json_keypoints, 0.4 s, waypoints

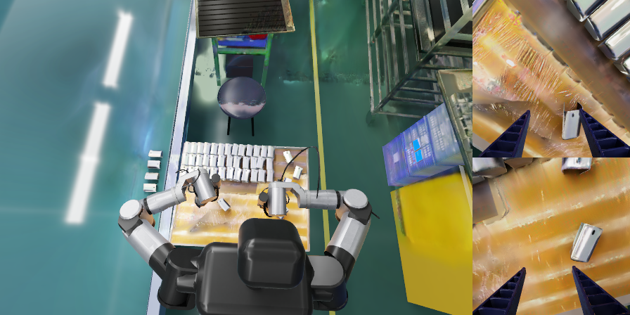R 266 -97 85, 9 -4 -99, -30 -96 1, 61. L 303 196 85, 5 6 -100, 74 -67 0, 65. Camera 68 48 1319, 34 2 -94, 4 -100 -1
{"right": {"points": [254.3, -92.3, 204.0, 277.7, -57.9, 84.3, 253.6, -135.6, 84.9]}, "left": {"points": [297.6, 188.8, 204.3, 334.9, 167.5, 84.4, 272.0, 224.6, 84.8]}}

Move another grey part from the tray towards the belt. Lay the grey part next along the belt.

{"right": {"points": [257.3, -115.2, 202.5, 280.5, -81.3, 82.5, 247.4, -156.5, 83.0]}, "left": {"points": [294.2, 166.8, 202.5, 328.8, 143.0, 82.6, 267.7, 200.5, 82.8]}}
